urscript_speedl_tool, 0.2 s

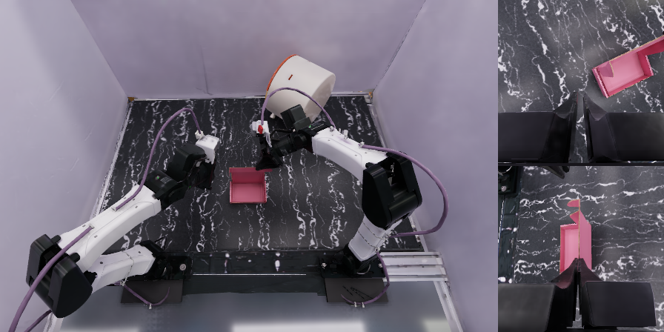R 26 707 421, -86 50 -12, -3 18 98, 1. L -126 708 387, 32 66 68, 91 -4 -40, 9. Camera 856, 0 86 51, 100 0 0

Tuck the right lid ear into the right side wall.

speedl(in_tool([0.003, -0.045, 0.000, -0.26, 0.00, -0.42]), a=5) # right
rq_move(255) # right
speedl(in_tool([-0.020, -0.012, -0.008, -0.45, 0.09, 0.32]), a=5) # left
rq_move(255) # left
